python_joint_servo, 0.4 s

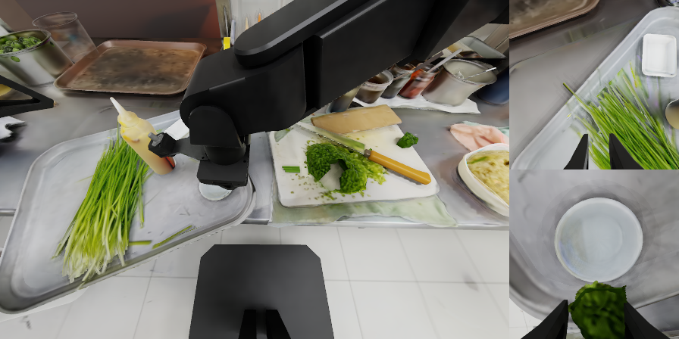R joints -99 2 104 -120 -100 -27 69, 362 74 64, 1 5 -100, 100 -3 1, 39. L joints 114 -98 -106 119 91 -4 -57, 456 395 163, 60 -27 -75, -43 -90 -1, 15. Torso joints 120. Base. Camera 218 27 340, 50 0 -86, 0 -100 0
right.servo_j([-1.732, 0.033, 1.811, -2.091, -1.738, -0.479, 1.206])
right.gripper.move(0.039)
left.servo_j([1.993, -1.718, -1.854, 2.076, 1.582, -0.074, -0.997])
left.gripper.move(0.015)
torso.move(0.120)
base.move(0.000, 0.000, 0.000)

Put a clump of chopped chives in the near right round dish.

right.servo_j([-1.718, -0.014, 1.811, -2.023, -1.738, -0.468, 1.206])
right.gripper.move(0.037)
left.gripper.move(0.016)
